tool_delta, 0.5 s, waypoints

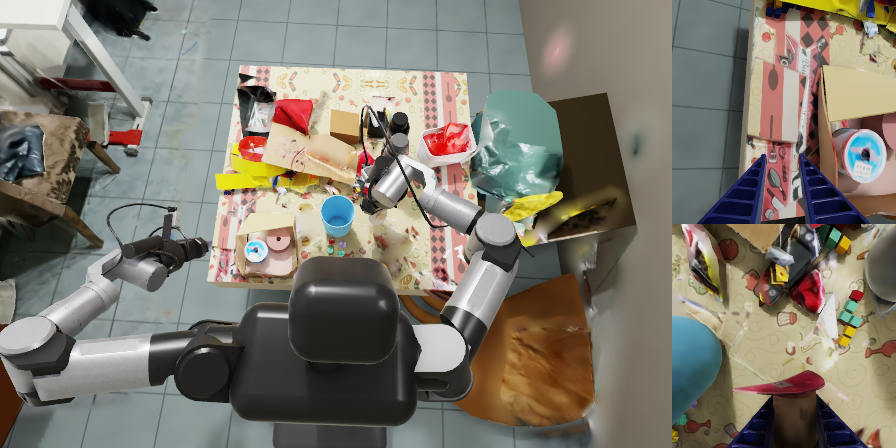R 142 1127 425, -10 98 16, 90 2 43, 31. L -375 1095 303, 26 82 50, 95 -31 2, 29. Camera 1206, 1 95 31, 100 -1 0

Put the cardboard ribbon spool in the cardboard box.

R438448478510508473488 L500500500500500500499
